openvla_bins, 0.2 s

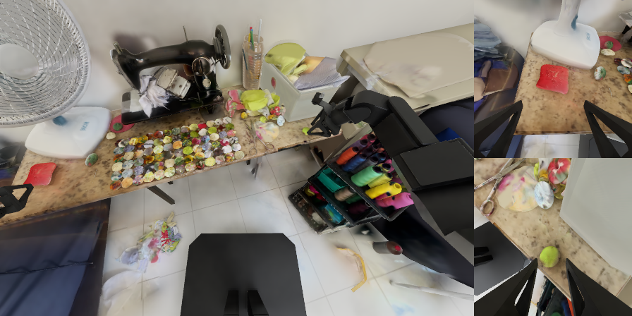R 283 -112 598, -43 21 88, 50 -76 43, 46. L -627 95 434, -22 -36 91, 96 -25 13, 99. Base. Camera 500, 0 -50 -87

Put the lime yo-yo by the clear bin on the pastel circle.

126 128 131 128 127 128 117 128 128 128 128 128 128 253 128 128 128
